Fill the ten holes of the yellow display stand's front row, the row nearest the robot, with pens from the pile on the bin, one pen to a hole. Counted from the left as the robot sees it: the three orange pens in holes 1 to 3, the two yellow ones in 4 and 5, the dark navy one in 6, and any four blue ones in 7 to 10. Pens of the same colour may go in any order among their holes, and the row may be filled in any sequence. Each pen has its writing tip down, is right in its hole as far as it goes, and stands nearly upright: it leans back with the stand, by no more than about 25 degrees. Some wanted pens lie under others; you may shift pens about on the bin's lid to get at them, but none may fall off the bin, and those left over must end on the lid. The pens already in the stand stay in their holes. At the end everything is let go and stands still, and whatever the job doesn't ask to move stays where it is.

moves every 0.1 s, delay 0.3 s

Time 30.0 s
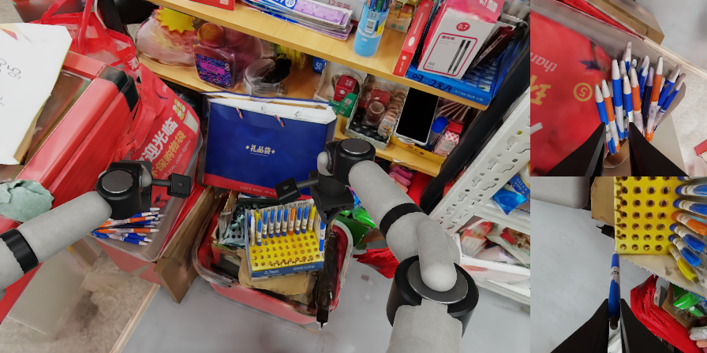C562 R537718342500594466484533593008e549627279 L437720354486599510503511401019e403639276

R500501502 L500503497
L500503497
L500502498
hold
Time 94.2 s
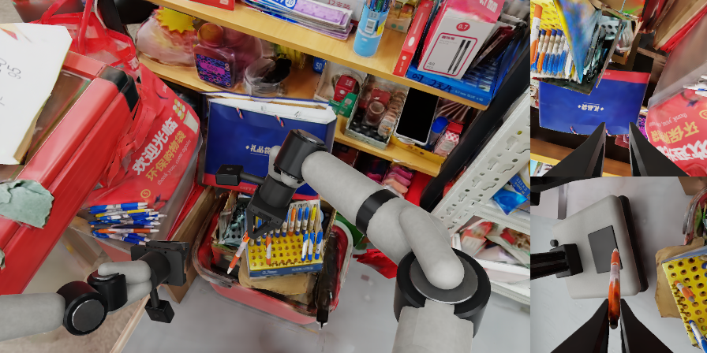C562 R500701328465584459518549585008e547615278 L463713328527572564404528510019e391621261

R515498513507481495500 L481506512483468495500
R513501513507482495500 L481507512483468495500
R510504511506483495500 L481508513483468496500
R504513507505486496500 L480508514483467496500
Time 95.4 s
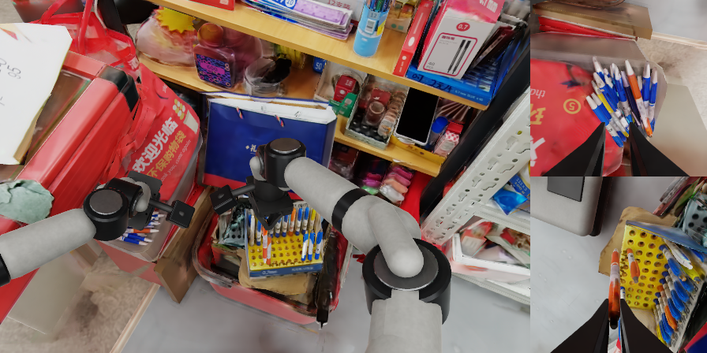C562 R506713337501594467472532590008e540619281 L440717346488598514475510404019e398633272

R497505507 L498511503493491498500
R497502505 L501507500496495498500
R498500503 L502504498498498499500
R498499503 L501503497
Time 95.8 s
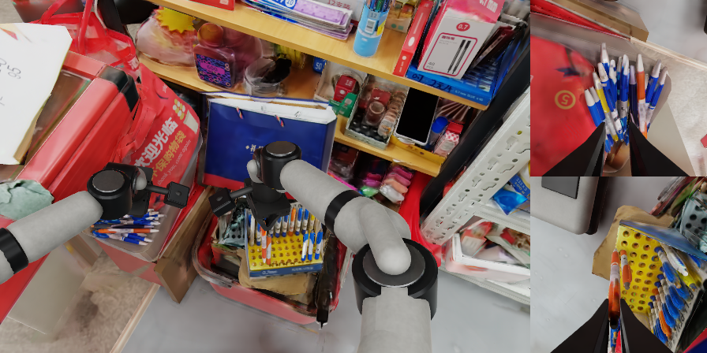C562 R506716338501594467471532590008e538622282 L437721350489599503493502400019e402637275

R498499503 L502503497
R498499503 L501503497
R499499503 L501503497
L500502498
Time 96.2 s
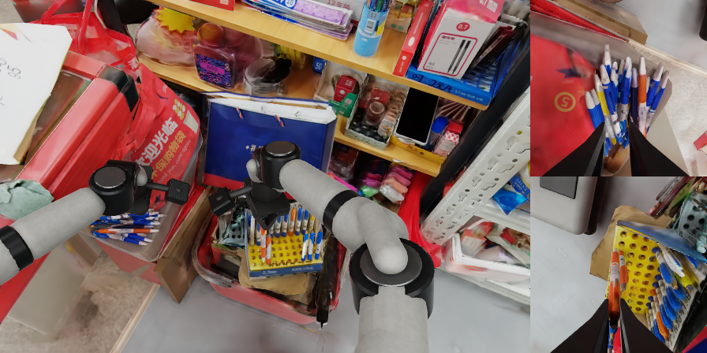C562 R506716338501594467471532590008e537622283 L437721350489599502494502400019e403638276

hold
hold
hold
hold
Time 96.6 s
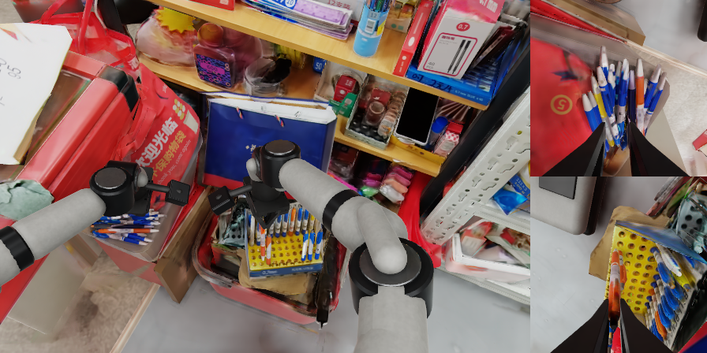C562 R506716339501595467472531591008e537623283 L437722350489599501494501400019e403638276

R499503501 L508507498501501498495
R498506502500498500500 L516514496502503497495
R497507501 L522522494504504495491
R497507500 L526523494505505494495
R498506498 L517520496503504496500
R500506497 L508515499
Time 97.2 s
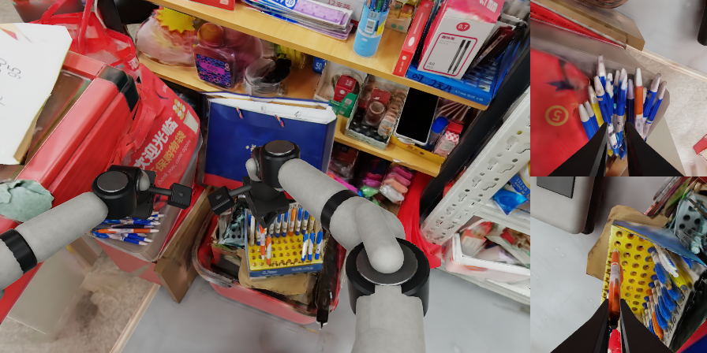C562 R505718340502595468470531590008e536624283 L441727349493600503493502400012e403641276

R500504498 L503506503
R501503498 L501501505
R501502498 L500499505
L500499505
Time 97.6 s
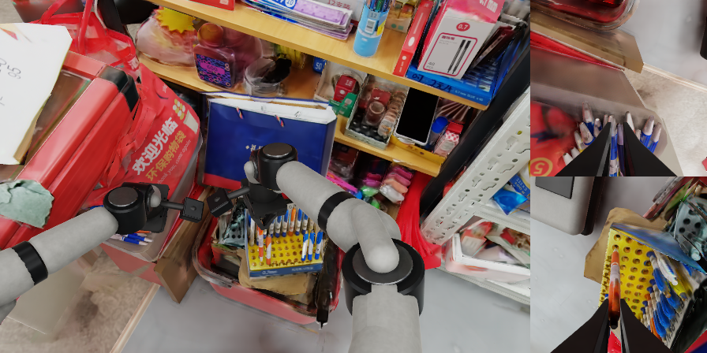C562 R505719339501595468470531590008e536625284 L446733346497600503491503400010e404645275

L500499504
L500499504
L500499503
hold
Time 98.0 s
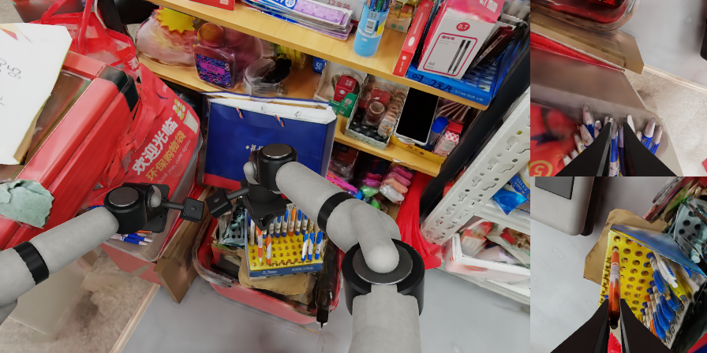C562 R504719339501595468470531590008e536625284 L446733347497600504491504401010e404646275

hold
hold
R502503500 L500503501
R504505500500502500500 L500506501500499499500
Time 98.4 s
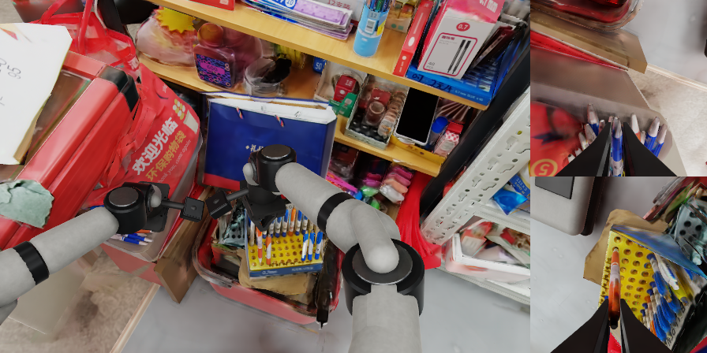C562 R504720339501595468469531590008e536625284 L446733347496600506490505401010e404646275

R504507498 L500508500
R504508498 L500509499
R503505499 L501505499
R502502500
hold
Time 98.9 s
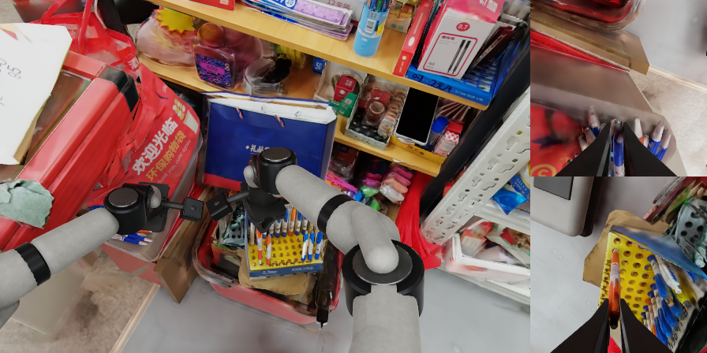C562 R505722338501595468470531590008e536626284 L445735348497600505491505401010e404647275

hold
hold
hold
hold
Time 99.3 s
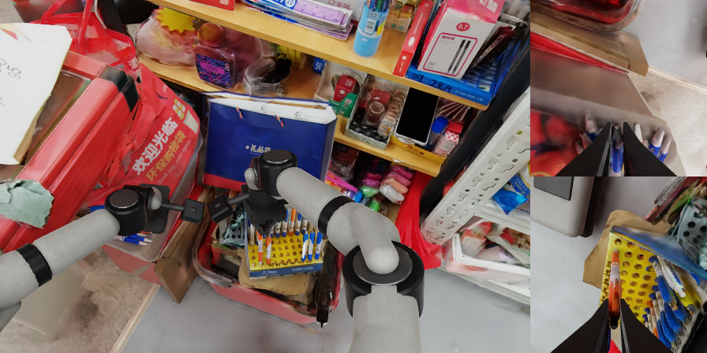C562 R505723338501595468470531590008e536626284 L446736347497600505491505401010e405648275

hold
hold
hold
hold
R499506498
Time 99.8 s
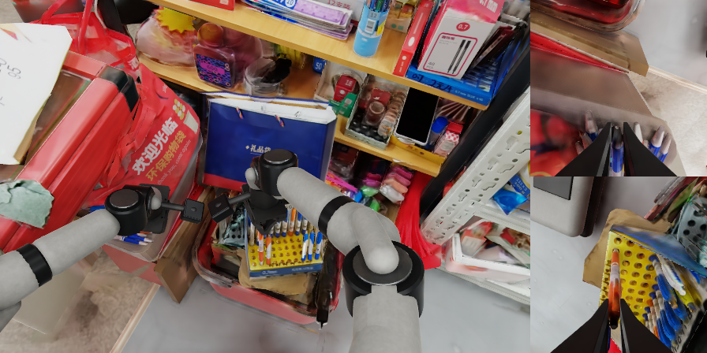C562 R505723338501595468470531590008e536627284 L446736347497600505491505401010e405648275

R498511496
R499514495
R500513495
R499507497
R499503498
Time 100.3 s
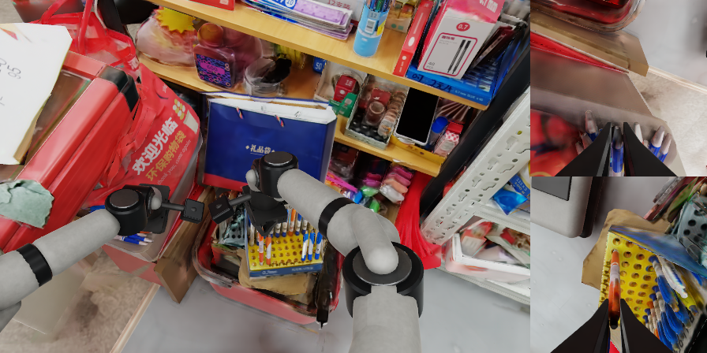C562 R505726337500595468471531591008e536628284 L446736347497600505491505401010e405648275

hold
hold
R499505498 L500500500500500500495
R499509497 L500500500500500500495
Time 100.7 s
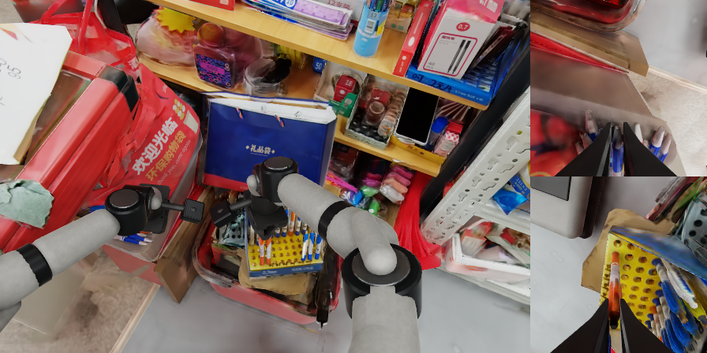C562 R505727337500595468472531591008e536629284 L446736347497600505491505401008e405648275

R498511495 L500500500500500500495
R497512495 L500500500500500500495
R498511495 L500500500500500500495
R498510495 L500500500500500500505
R499509494
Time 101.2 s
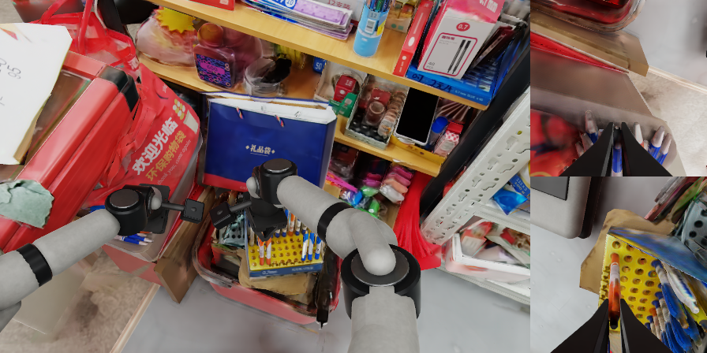C562 R505728337501595468472531591008e536629284 L446736347497600505491505401007e405648275

R499509494
R499509494
R499509494
R499509494
R500509495
R499509494
R499509494
R499509494
R499509494
R499509494
R499509494499499500522
R499509494499499500522
R499509494499499500516
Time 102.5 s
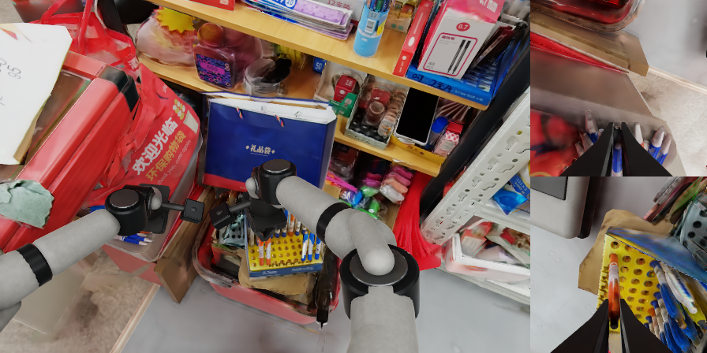C562 R505729337501595469471530591011e536630284 L446736347497600505491505401007e405648275

R499504497
R498498501
R499498501
R500498501
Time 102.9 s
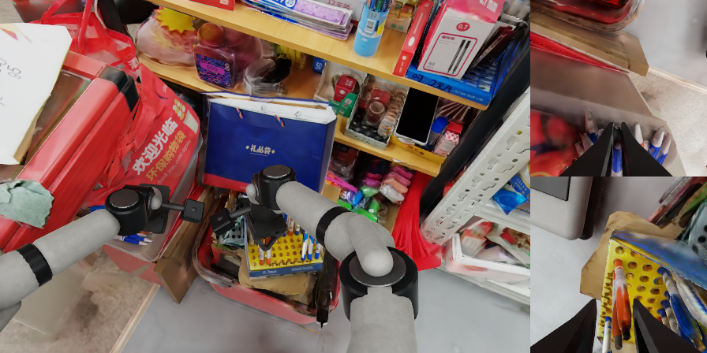C562 R505732334501594467471532590029e536631284 L446736347497600505491505401007e405648275

R500493502
R500488503
R499482504 L500495499
R499480503 L499489499
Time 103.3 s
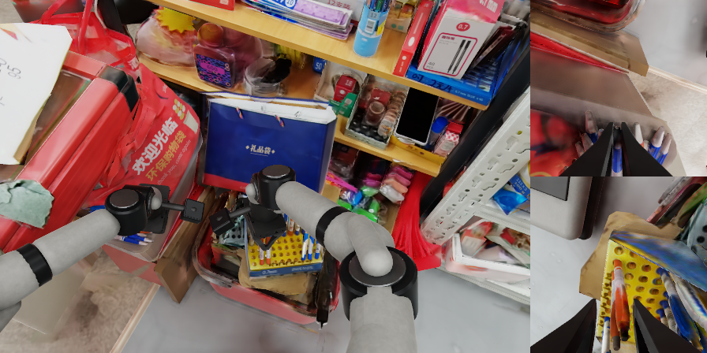C562 R505730336501595468471531591029e536630284 L446736347497600505491505401007e405647275

R501477504499502501500 L499482498
R502475505498503501500 L496477498
R501471503497507502500 L501477495501504501500
R500470500496511503500 L507480492503509502500
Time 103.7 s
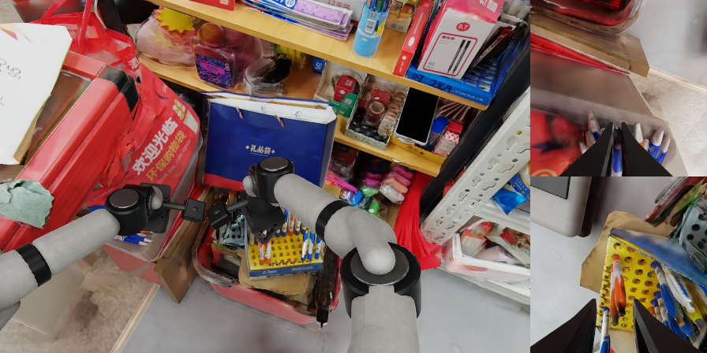C562 R504725337501595468470530590029e536627283 L446733348498600507490507401007e404646275

R500470496494516504500 L516481488507517503500
R500471495493518504500 L520479489512523505500
R500471494492519504500 L519484489516528505500
R499471494493519505500 L514491488517529505500
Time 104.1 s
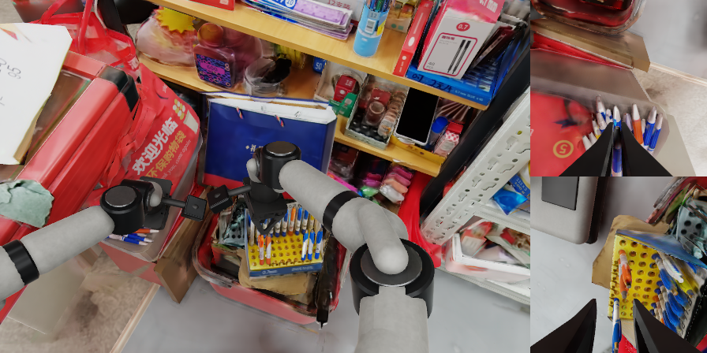C562 R504714338493593464482534592029e538622282 L450724345497599512478511403007e400640274

R499470494493519505500 L508497485516529506500
R500470495493518505500 L509497485516530506500
R499470495493518505500 L511495486516530506500
R498470494493519506500 L511495486516530506500
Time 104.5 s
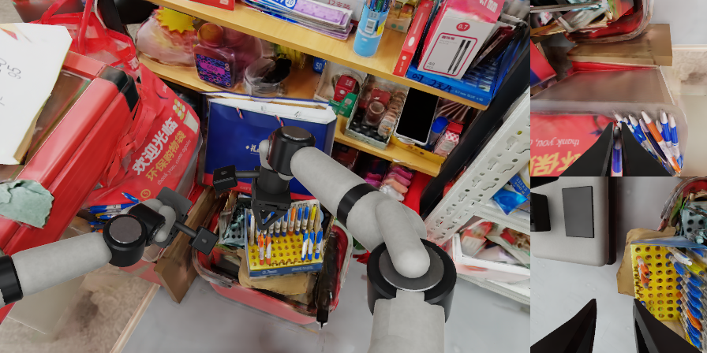C562 R504703335478589460504542591029e542617280 L458721340500594535441528425007e396635270

R498471495493518506500 L512496485516530505500
R500473497494517505500 L512496486516530505500
R499475497495515504500 L512497485516530506500
R498477497496514504500 L513497485517530506500
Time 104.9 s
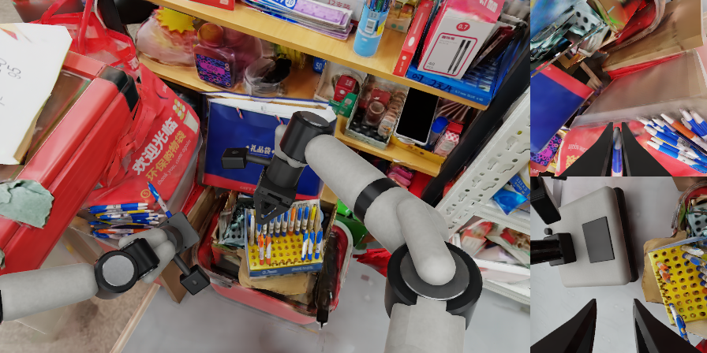C562 R503693333462583459523551583029e545613278 L464720334513584553414536465007e394630267

R498482498497511503500 L512497485516530506500
R499487498497509502500 L511498485516529506500
R497494497497506502500 L510498487517529506500
R496499496498504502500 L512498486517530506500
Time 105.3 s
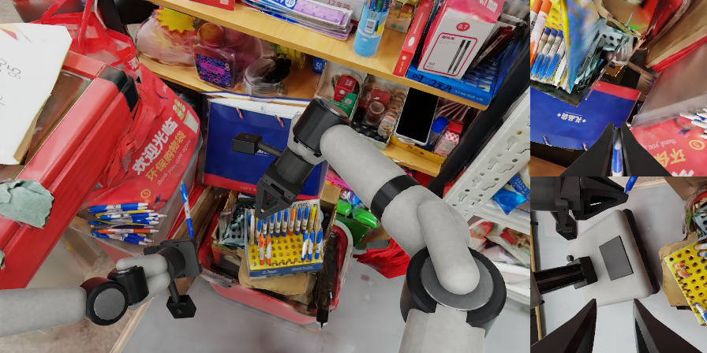C562 R503685332451579462536557574029e548610276 L471718327534571561406532513007e393627265

R495502496 L513498487516529506500
R494504496 L512498488516529506500
R494507495 L511497489514524504500
R494508494 L509497491512520503500
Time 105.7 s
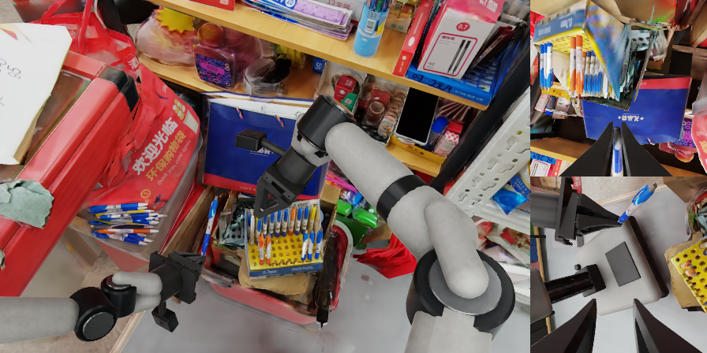C562 R502684331448578464539559571029e549609275 L476718321554561558419517557007e394625266

R495507494 L507498494508514502500
R496506495 L503499497506509502500
R498503497 L501499500503504501500
R499501498
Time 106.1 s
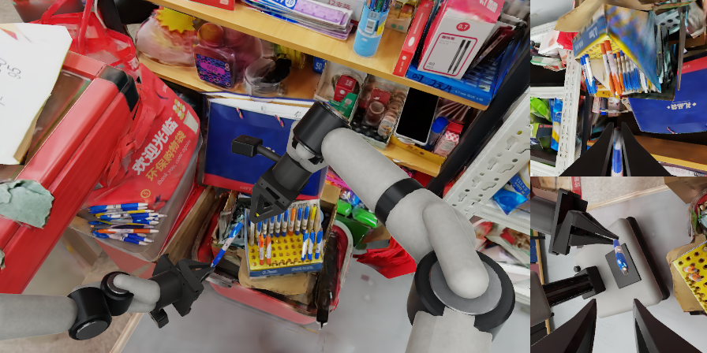C562 R500687330448578464539559571029e549610275 L480718316567556549439503579007e396624267

L498500502
L498500502
L498499502
hold
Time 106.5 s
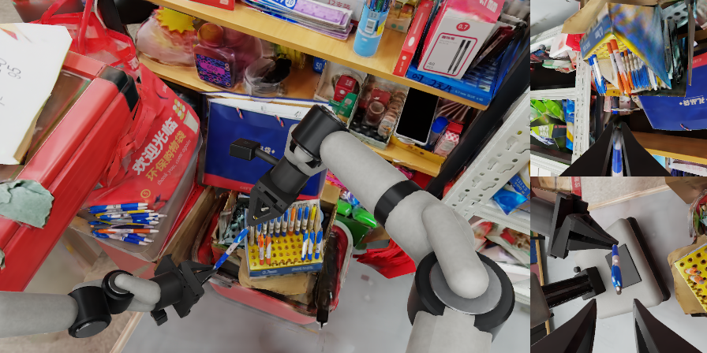C562 R499687329448577464539559570029e550611275 L480718316568555548442500582007e397624268

hold
hold
hold
hold
R498506498499500502495
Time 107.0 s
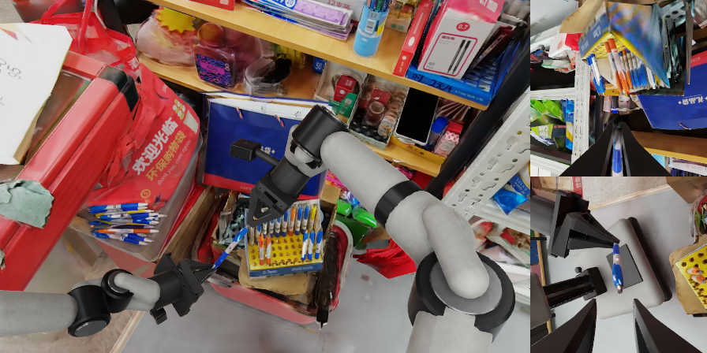C562 R499688329447577464539560570028e550612275 L480717316568555548442500582007e397624268

R496512497498501505495
R492518493498500504493
R489519491
R488515491
R490512493
R495507497
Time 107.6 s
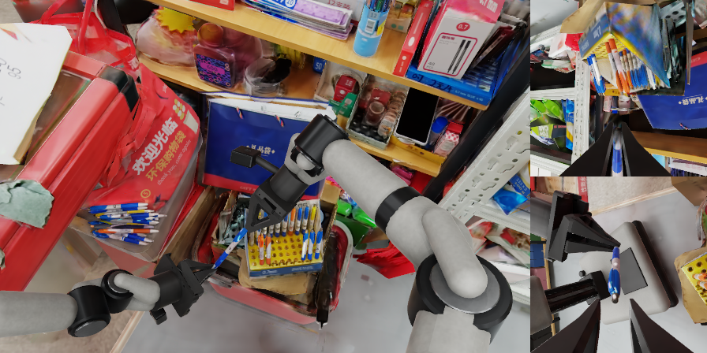C562 R497693327444574463538563568021e551615276 L480717316568555548442500582006e397624268

R497503498
hold
hold
hold
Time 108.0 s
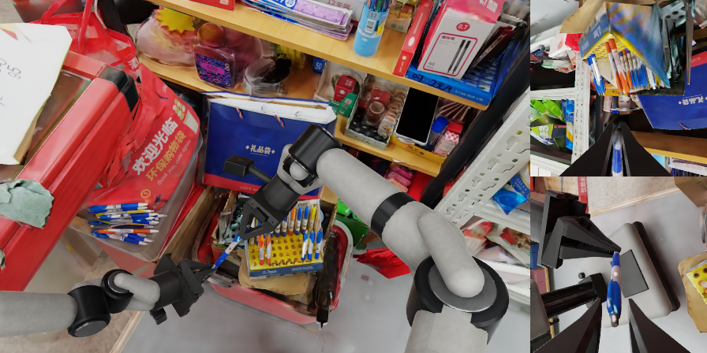C562 R495696325444574463538563568021e551616276 L480717316568555548442500582006e397624268

hold
R500500500500500500495
R500500500499500499495
R500500500499500499491
R500501500500499500492
R501500500500500500494
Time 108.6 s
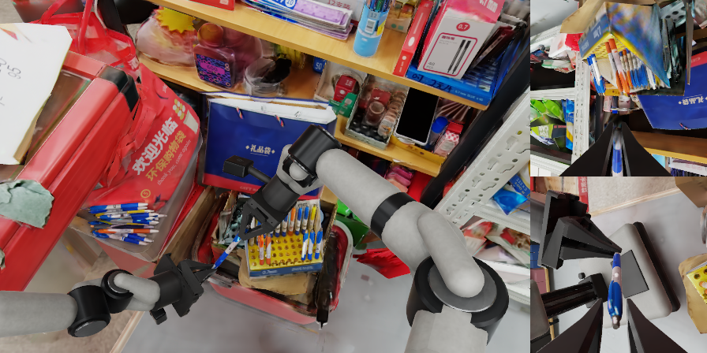C562 R495696325444574463537563568016e551617276 L480717316568555548442500582006e397624268

R502500500500500500495
R501500500500500500495
R500500499500500500495
R500500499500500500505
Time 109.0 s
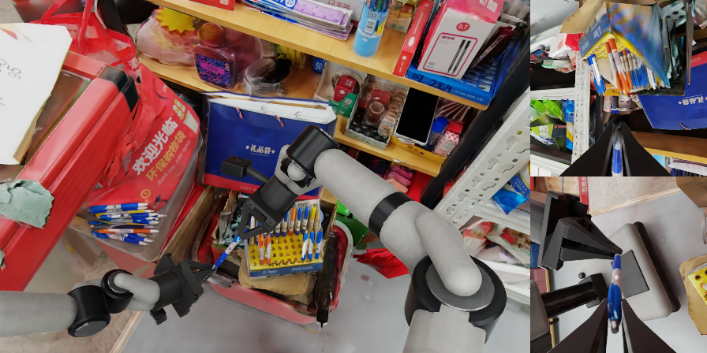C562 R494696325444574462537563568010e551617276 L480717316568555548442500582006e397624268

hold
hold
hold
R501498501 L500500500500500500514
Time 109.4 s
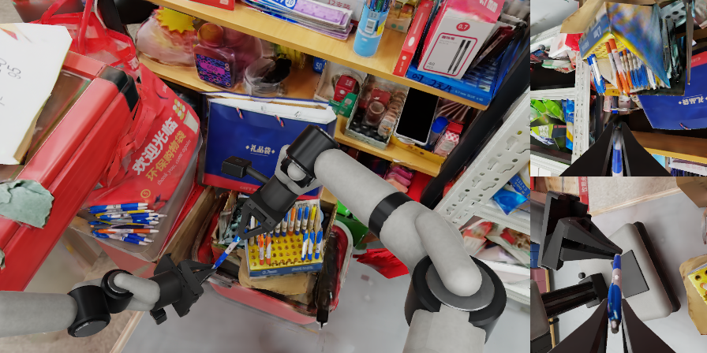C562 R494696325444574462537563568010e551617276 L480717316568555548442500582006e397624268

R501497503 L500500500500500500514
R501497503 L493495496500500500511
R500497503 L486490491
R504499503502498499500 L481490496495490499500
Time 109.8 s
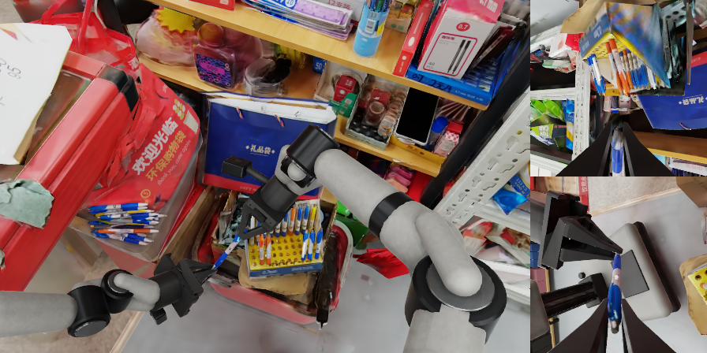C562 R494696325444573462537563568010e551617276 L480717316568555548442500582017e396623267

R508501504502496498500 L483494504491480498500
R512502505503493497500 L482499513487471497500
R515502508504492497500 L479502516485467497500
R517501509504489497500 L480503517484466497500
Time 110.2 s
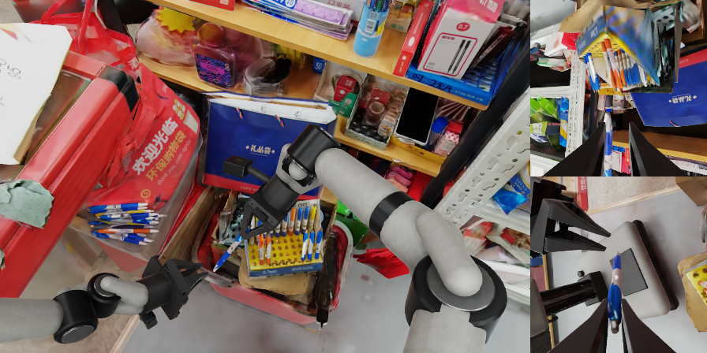C562 R497696326447575461536561570010e551616276 L473715316560558555429507570019e393620263

R521502510505488496500 L480507512483466498500
R525503511506486494500 L481505513484466497500
R527503512506484494500 L481505512484466497500
R529503513507483494500 L481505512483466497500
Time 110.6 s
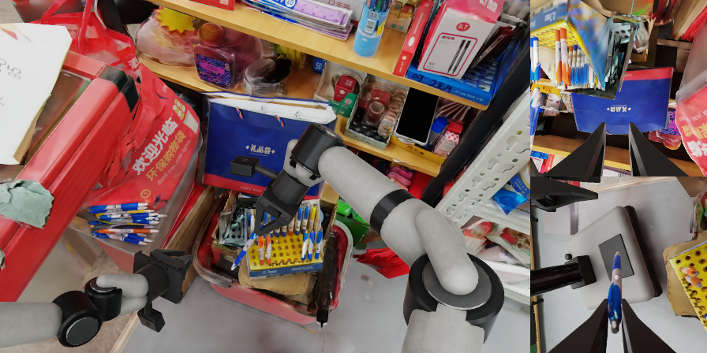C562 R506698329458581459527555579010e549615276 L464715325533568566406521526019e391620262

R530503513507483493500 L481504513483466496500
R530503513507483493500 L483504512484466496500
R531504514507483493500 L484506510484467496500
R523510511506485494500 L485507510483467496500
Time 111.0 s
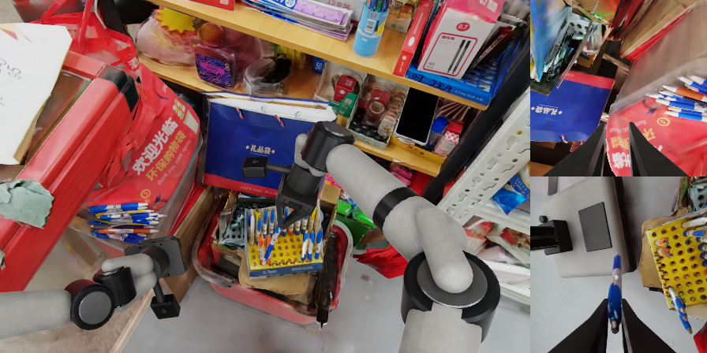C562 R518700334476588459512545589010e549614276 L455715332505581559407525473019e391623263

R518516508505487495500 L482507512483466497500
R506521505504489496500 L482506512483466497500
R500526502503491497500 L485507511483467496500
R494525501502493498500 L486507510484469497500
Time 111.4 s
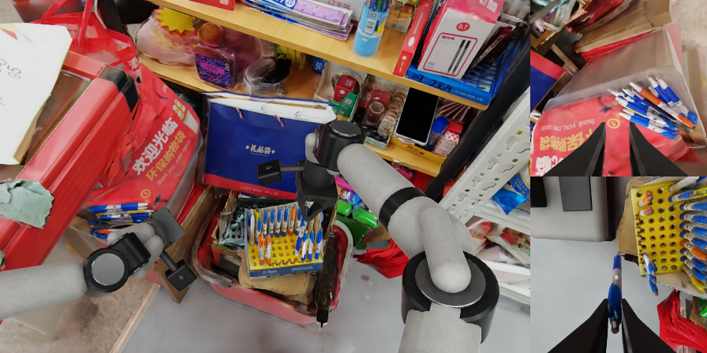C562 R527703338490592463498537593010e548615277 L449715337488590541428521434019e393627267

R493522501502494498500 L488507509485471497500
R494517503502496499500 L492509506488477497500
R495514504502497500500 L495510506490482497500
R497510506 L496514504490484497500
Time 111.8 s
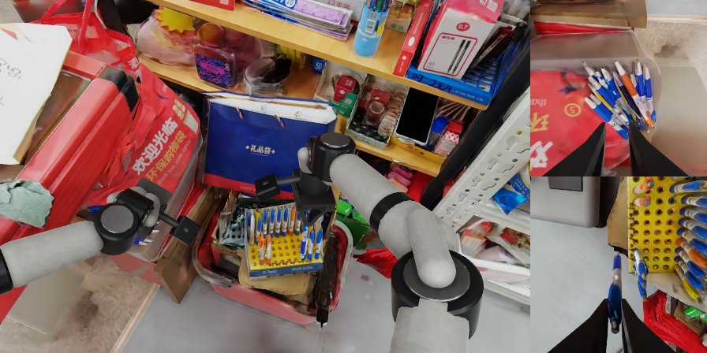C562 R526712338498594465489535593010e546619279 L441716344479597513469506405019e399633273

R497508507 L495514505491484497500
R496506507 L497513504492487498500
R495505507 L499511502493490498500
R496503505 L503508499496495498500
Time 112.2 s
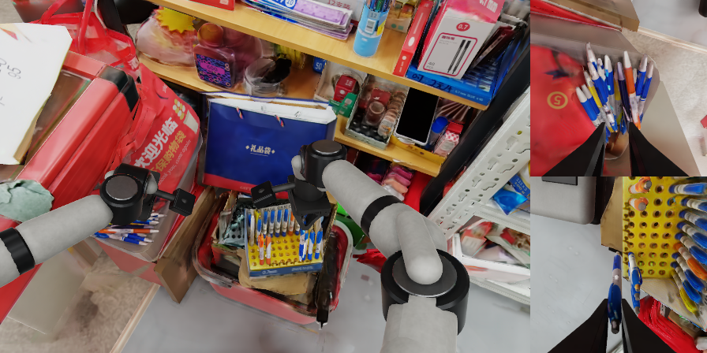C562 R526716338500594465488534593010e545622280 L437719348480598500489498401019e404636277

R497501503 L504504497498499499500
R498500502 L504503495e503497501
R498499503 L504503496
R498500502 L502501499
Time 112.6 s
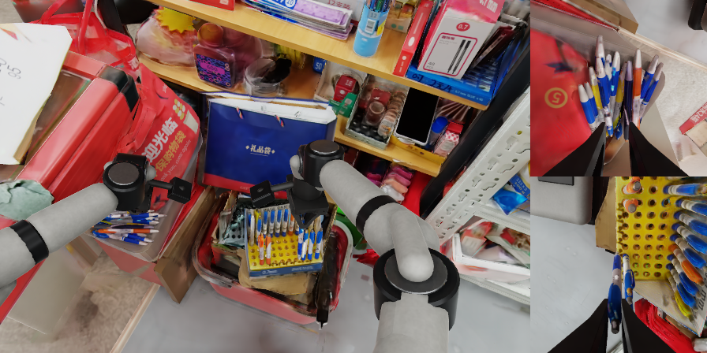C562 R525718340499594465488534593010e544623281 L436721349481598494498494400019e407638279

hold
hold
hold
R499502503 L506508498495499496495
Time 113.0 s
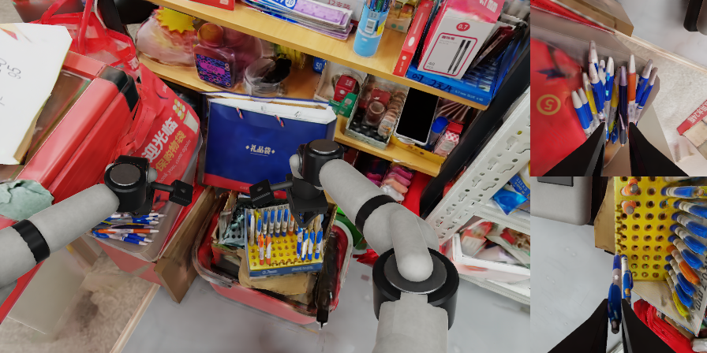C562 R525718340499594466488534593010e543623281 L437722348481598493498492400019e408639279

R499504505 L511515497491499492495
R499506503500499500500 L514522494488500490492
R499507501 L515528490487500490495
R499507499 L510524490491500494500
R500507497 L506518491496500497500e508503502
R500505497 L503509495e505498502
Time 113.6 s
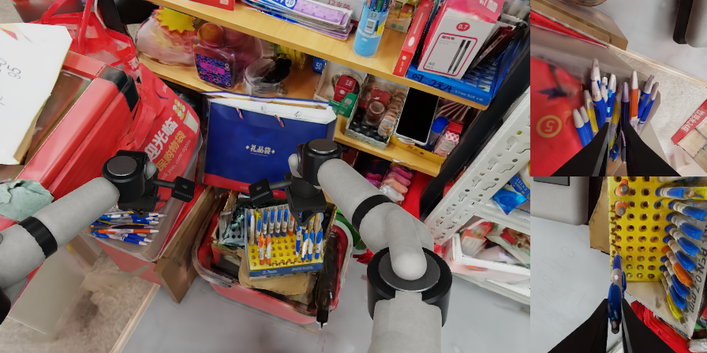C562 R524720342499594466487533593010e542625281 L440728348492598481498481402010e411642281

R501502498 L501503499
L502498502
L502498502
L501499501
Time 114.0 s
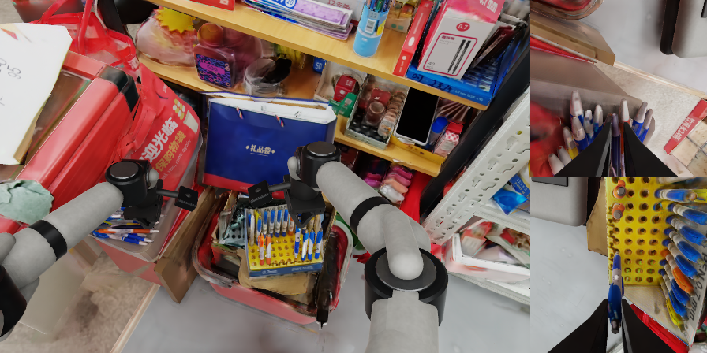C562 R524721341499594467487533593010e542626282 L441734345494597477499477403010e414644281

hold
hold
hold
hold
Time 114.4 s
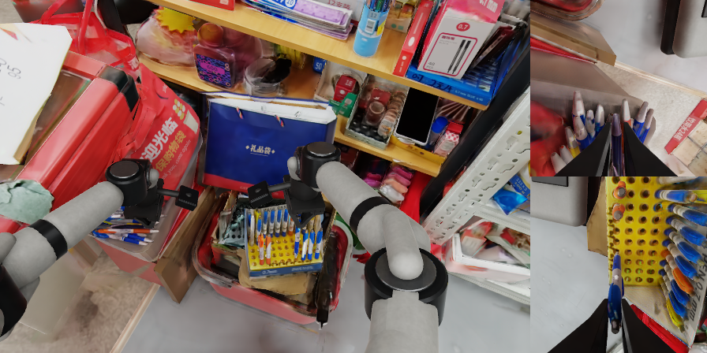C562 R524721341499594466486533593010e542626282 L442734346494597477498477403010e414644281

hold
R502503499 L500503499
R503505498 L500506498
R502508497 L500508497
R502509496 L499509497
R502506497 L500507497
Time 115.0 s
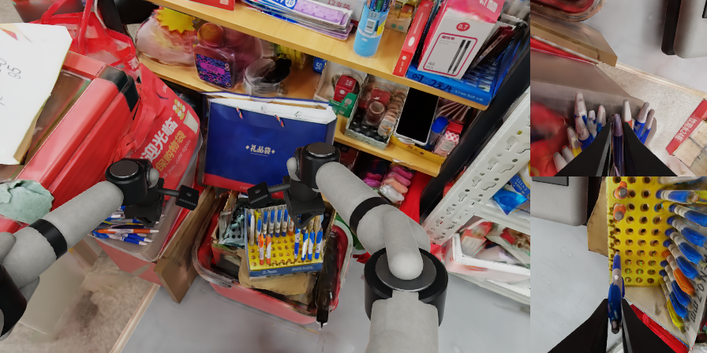C562 R524722341499594467486533593010e542626282 L442734346495597478498478402010e414644281

R502502498 L501505498
L502502499
R502500500 L501502499
R502500501 L501502498
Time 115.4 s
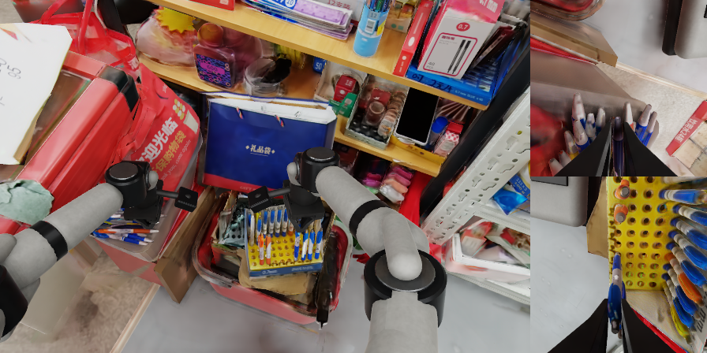C562 R524724340499594466486533593010e542627282 L441735346495597478498478403010e414645281

L501502498
L501502498
L500502499
hold
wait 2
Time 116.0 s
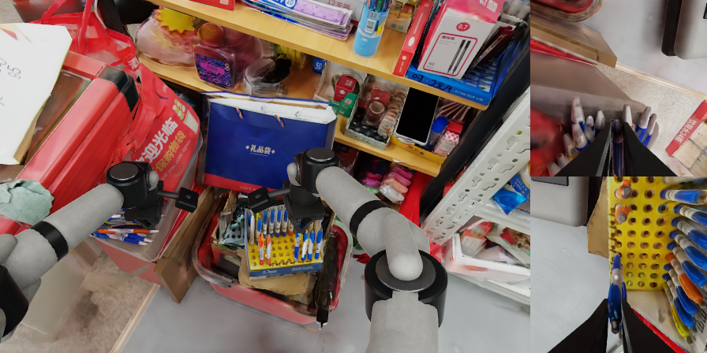C562 R524724340499594466486533593010e542627282 L442736345495597477498477403010e414645281

hold
hold
hold
hold
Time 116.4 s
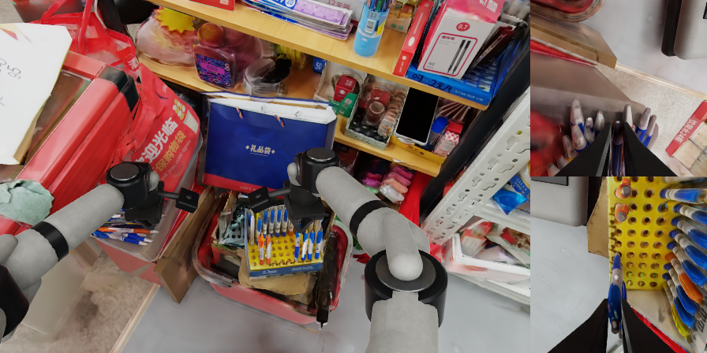C562 R524724340499594466486533593010e542627282 L442736345495597478498477403010e414645281

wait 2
R499506498
R498511496
R498512496
R499510496
R500506498
R499503499
hold
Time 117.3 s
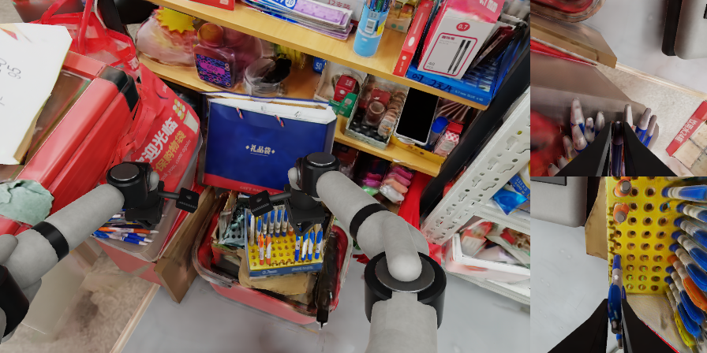C562 R525727339499594466487533593010e543629282 L442736345495597478498477403010e414645281

hold
hold
R499503498 L500500500500501500495
R499506497 L500500500500501500495
